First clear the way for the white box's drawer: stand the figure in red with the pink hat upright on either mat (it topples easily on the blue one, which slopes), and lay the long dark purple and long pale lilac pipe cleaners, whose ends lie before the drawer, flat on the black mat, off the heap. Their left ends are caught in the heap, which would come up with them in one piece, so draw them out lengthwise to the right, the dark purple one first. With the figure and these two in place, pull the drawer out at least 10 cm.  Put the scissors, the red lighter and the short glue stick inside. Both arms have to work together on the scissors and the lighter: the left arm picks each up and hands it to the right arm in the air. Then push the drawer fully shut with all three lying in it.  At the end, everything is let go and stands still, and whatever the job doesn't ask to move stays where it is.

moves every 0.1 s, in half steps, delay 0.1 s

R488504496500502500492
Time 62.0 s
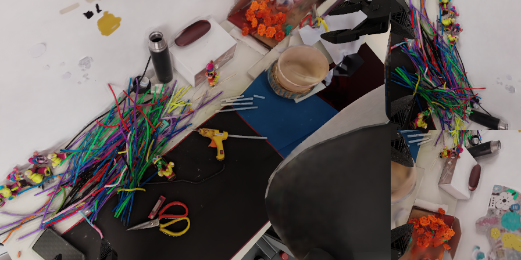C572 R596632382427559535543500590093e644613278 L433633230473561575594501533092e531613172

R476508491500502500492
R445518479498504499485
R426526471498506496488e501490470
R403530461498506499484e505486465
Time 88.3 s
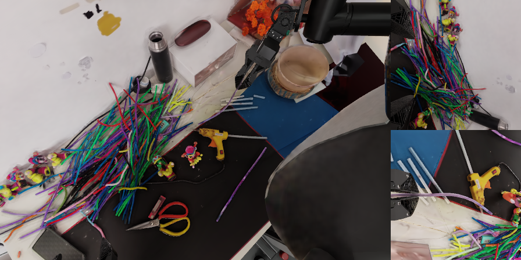C572 R536669346463586466415483550003e641592344 L433633230473561575594501533092e531613172

R542498372496502502500e553480466
R534502371494502501500e541494461
R519506369493504502500
R510508369495504503500
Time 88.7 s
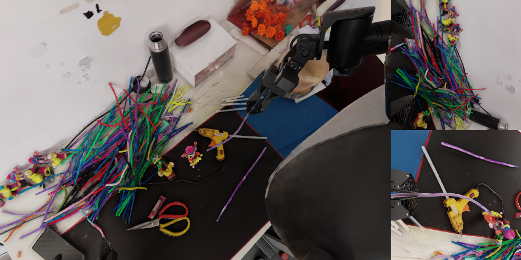C572 R544669319460585466417483553003e652588337 L433633230473561575594501533092e531613172

R496522371495502503500
R487534376495500503500
R475548397
R470554416e471570441
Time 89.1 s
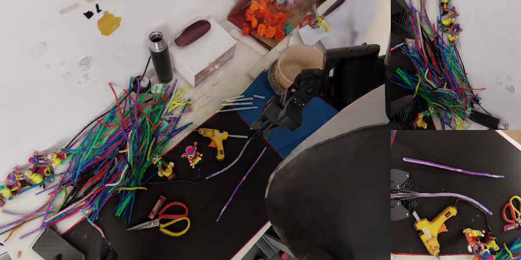C572 R543674296458584465419482555003e652597328 L433633230473561575594501533092e531613172

R476552450e474552456
R486542466
R492528488
R494516495
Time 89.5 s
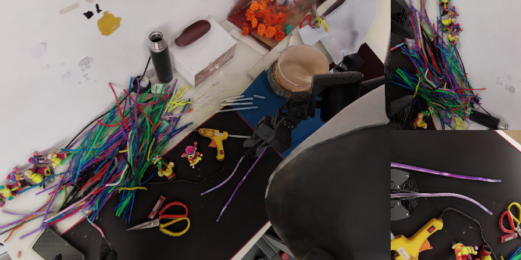C572 R539683286458583464418482555003e648606321 L433633230473561575594501533092e531613172

R496506502500502500515
R499500502500500500515
R497498500500500500512
R497498500500500500505
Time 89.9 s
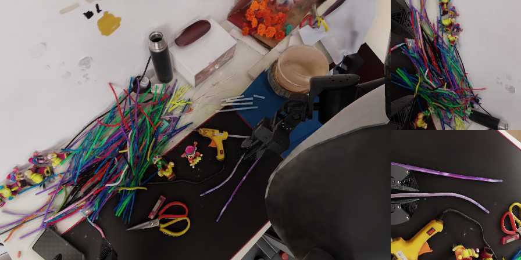C572 R539685286458583464419483555015e648607320 L433633230473561575594501533092e531613172

R496498502
R496498502
hold
hold
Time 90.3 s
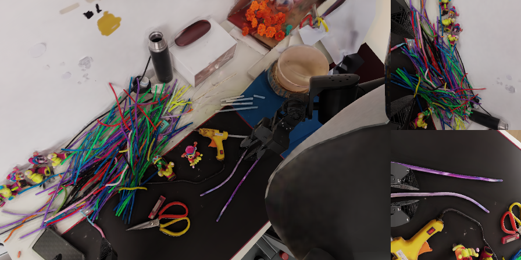C572 R539685286458583465419483555017e648606320 L433633230473561575594501533092e531613172

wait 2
R499492504
R500486510
R497472526500506503500
R496460540500510503500
R494454559498528506500
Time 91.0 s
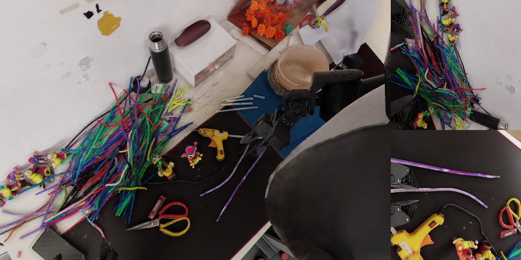C572 R538680289456583465420482557017e649605321 L433633230473561575594501533092e531613172

R491454575494542511500
R494458587492556514500
R494462600493566515500
R494470600490570515500
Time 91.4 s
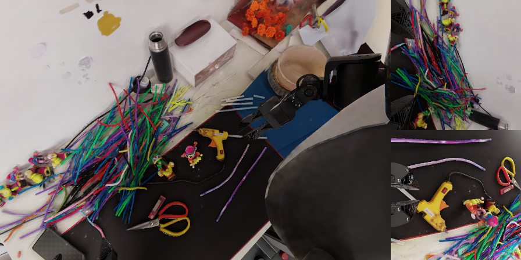C572 R535671305440577479445479581017e655601316 L433633230473561575594501533092e531613172

R492476602490572515500e517516383
R493488605490572515505e494532374
R490496605489572517505
R490506608489570517506
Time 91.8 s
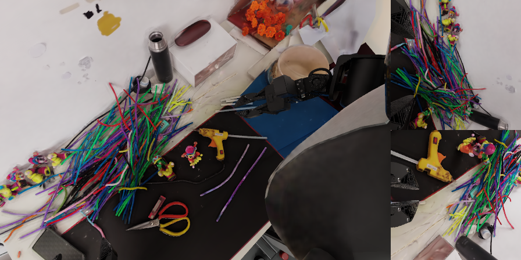C572 R531666327427568509494481598020e657604295 L433633230473561575594501533092e531613172

R490508608489570517500
R489508609490572515505
R483506610492570517500
R480506602491564518500
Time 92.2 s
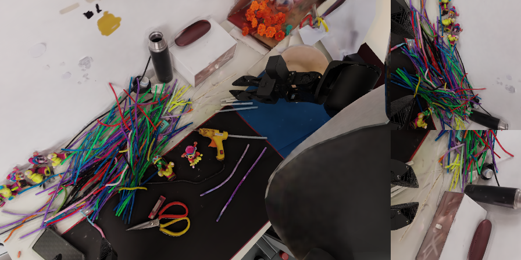C572 R529667349432561541545490589025e642614276 L433633230473561575594501533092e531613172

R481512597492558517500e401538482
R477518579494542511500e432532517
R475522562498524506500
R480518541500512503500
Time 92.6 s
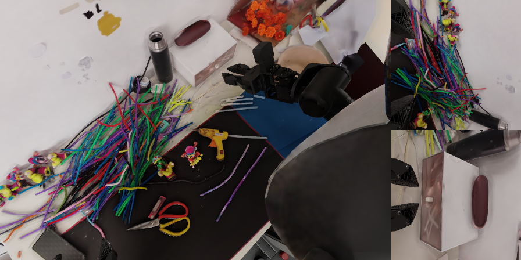C572 R525669366445557560573500568027e625621272 L433633230473561575594501533092e531613172

R487516523
R495510509e511504532
R501504506e517502527
R502504501
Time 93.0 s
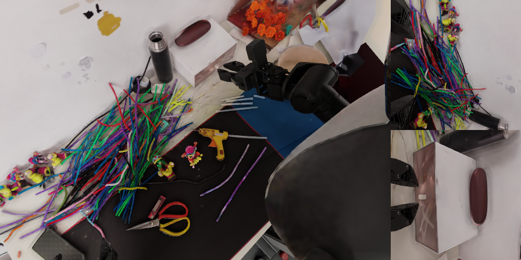C572 R522671370446557562576501565027e621623276 L433633230473561575594501533092e531613172

R500502500
hold
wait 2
R498508506
R494512511
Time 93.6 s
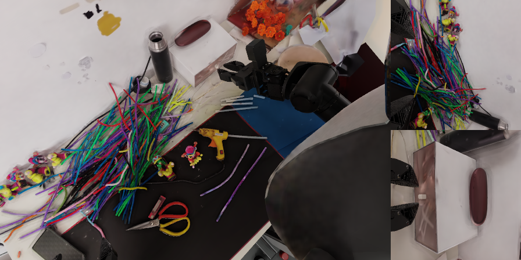C572 R522672370446557562576500565027e622623278 L433633230473561575594501533092e531613172

R488516518500498500500e506506543
R483520525e509508556
R484520526
R479518519
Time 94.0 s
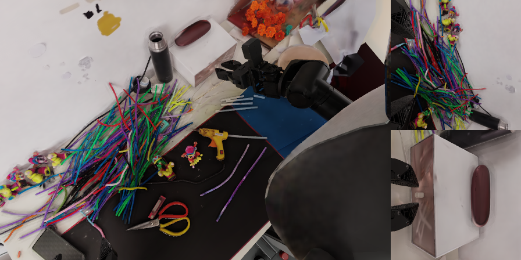C572 R520675374446557562575500566027e623624284 L433633230473561575594501533092e531613172

R484512513e503502538
R488508508e512500543
R496502505500498500473
R497494503500500500473
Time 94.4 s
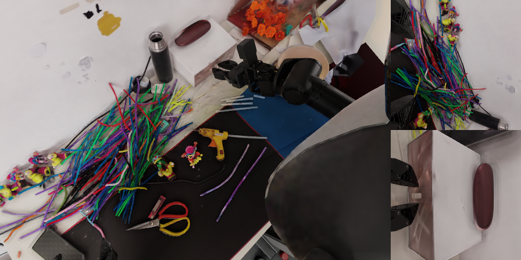C572 R518679376446558561575500566023e623625291 L433633230473561575594501533092e531613172

R498492506502500501481e511498519
R495492503500500503490e509498518
R495492503502500501490
R494492501502500501490
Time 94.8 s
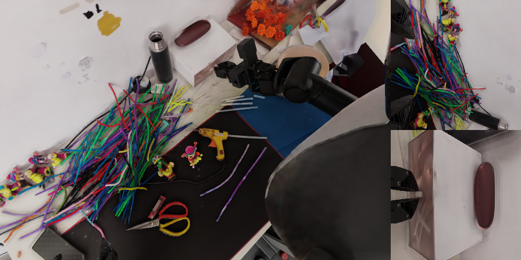C572 R518679376447558561575500566010e625624293 L433633230473561575594501533092e531613172

R494492501
R496492502
R496494502
R496494502
R496494502
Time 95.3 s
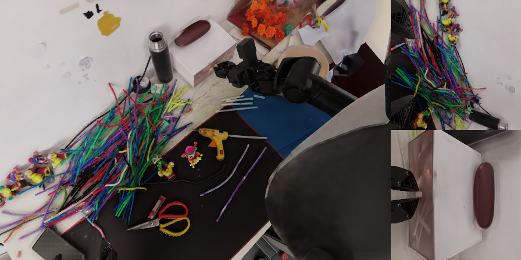C572 R518678376447558561575500566010e624624293 L433633230473561575594501533092e531613172

R501496498 L504508501500510500490
R504498495 L507514501499518502490
R515500484 L516534500496536499481
R524504473e540486504 L523546500494552501485e450462447
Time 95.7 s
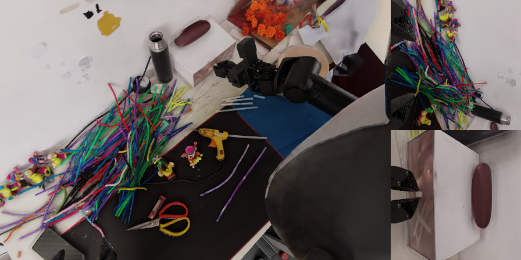C572 R518677376446557562575500566010e626624293 L434634230480561577597503523084e529611170

R536506462e554480500 L525558497494562501480e430456444
R545508454 L531566494492568501486
R548510446 L531568497490570500481
R550512445 L528564500493572499487e386460482
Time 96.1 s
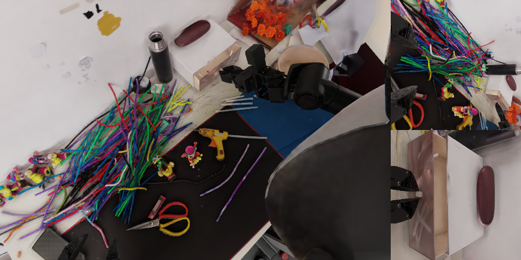C572 R524676369446557562575500566010e634621291 L440645231515564575597505477063e515604162

R550512445 L527562501494572501481e378456492
R551512446 L528566494490572500487
R545512454 L531564497490570500481
R537512460 L526560500493570502486e387478551
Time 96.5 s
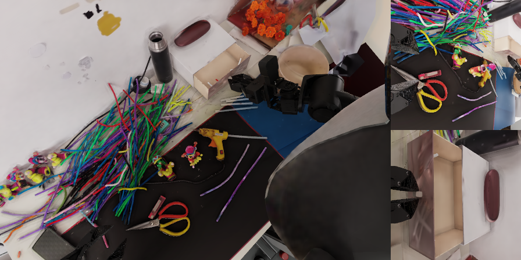C572 R532676360445556562575500566010e642616285 L447657230549567555572504431043e492599163

R527514473e525482497 L524562502493570502485e395484564
R519514482e517488504 L524564496490568502491
R513514490 L520560501494552501495
R510514490 L513554503494538501500e445498569
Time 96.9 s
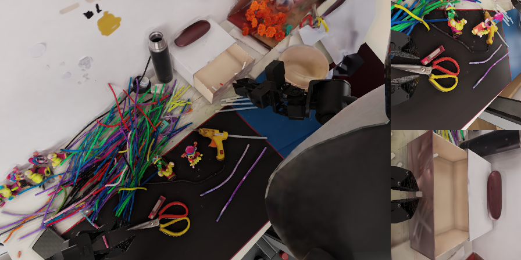C572 R535676357445556562575500566010e647613284 L452669230567570524532502405028e473597175

R509514492 L506540499494520501500
R511514493 L501526498497508500500
R511512493 L500514500
R511512493 L500504500e492494504
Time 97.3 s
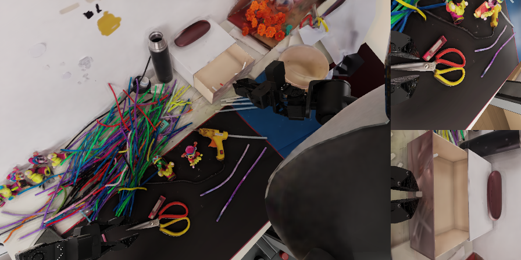C572 R535676356445556562575500566010e647613284 L453676230569571514520500402028e467598184

R507512495 Le492490501
R504508498 L498500496
R504506498
hold
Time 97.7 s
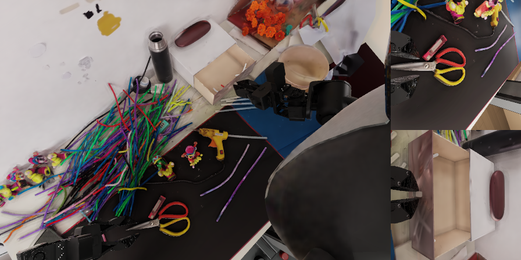C572 R536677356446557562575500566010e647613284 L453676230569571513519500402028e467597184

hold
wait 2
R502500501500500500518 L503508500
R500500500500500500518 L506518499
R500498500500500500516 L509530502
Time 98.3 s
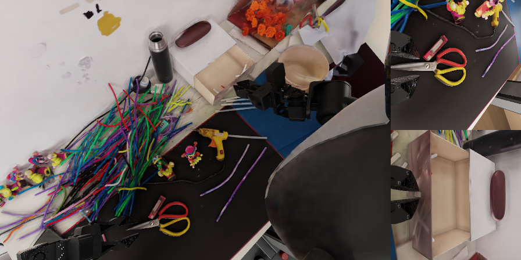C572 R536678355446557562575500566016e647612283 L453677230569571513519500402028e466598185

R500498500500500500507 L510536503e493506525
R504496495 L507534503e487502528
R506494492 L502532494
R517482483 L501524498
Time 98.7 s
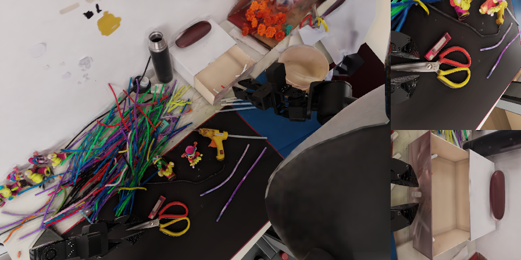C572 R536677355446558562575500566027e648612283 L455684230569571514519500402028e466599190

R523470475 L503516503
R524454473 L500506500500498500472
R522442476 L497500500500498500472e486486504
R513446484 L500502497498500499481e483484505
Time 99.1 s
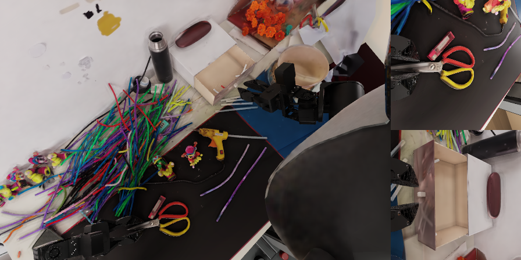C572 R541670350446558562575500566027e652608281 L455686231569571515521501402017e465601194

R509460489 L500502490496504499485
R504480495 L501502496498502499485
R501494498 L503502497500500500485
Le498496493
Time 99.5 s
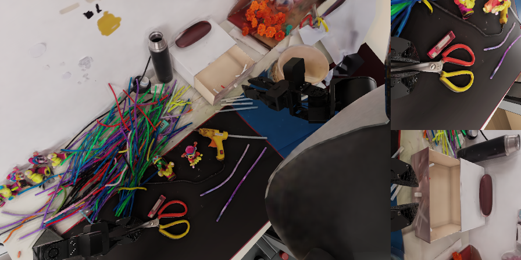C572 R542664349446557562575500566027e656604280 L454686230569571514520500402015e463599195

hold
L503502497
hold
hold
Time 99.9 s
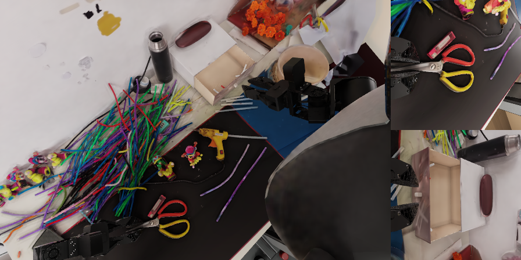C572 R542664349446557562575500566027e656604281 L454686231569571515520501402015e463598194

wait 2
R498494499501492496500 L503494497
R494488498502484491500 L503486497
R483472499507468485505 L502464501
R474460497509454479505 L500446503500498500490
R470446502511446473507 L499420507500496500490
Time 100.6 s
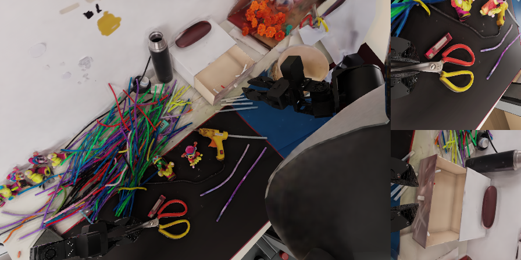C572 R541663346442563552562492578030e657604290 L455682231569571515521500402015e462593188

R466440504514442470500 L500402510500494500490
R461434507517438473505 L507396526500492500490
R461434507514438473500 L514400537500490500490
R461436507515440471505 L528416561500490500490
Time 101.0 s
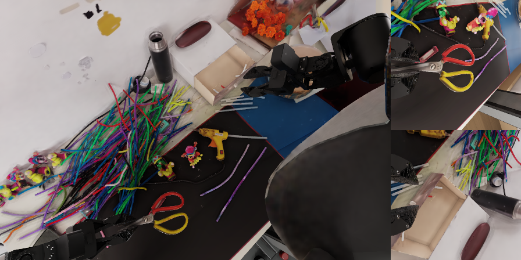C572 R537655343441575530520477595036e652603317 L454663236568571520528500404015e459577176

R458434507516438474500 L537432579499490502490
R458436505514438473505e403408668 L549444599501490498490
R467444509515440469500 L550448604503490500490
R468446508515440469500 L553456610503488500490
